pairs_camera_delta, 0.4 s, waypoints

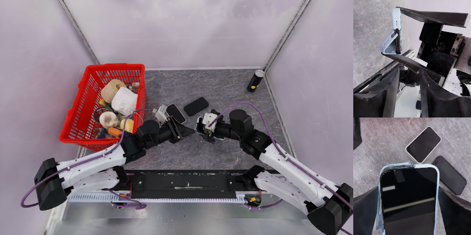R 123 40 736, -78 -17 60, 30 -95 12, 78. L 56 58 677, 83 -34 44, 33 -35 -88, 26. Camera 851, -3 -49 -87

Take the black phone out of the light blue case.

R: grip=-11 | L: position x=-1 y=+6 z=+8 rotation rx=+0.6 ry=-1.5 rz=+1.4 grip=-1
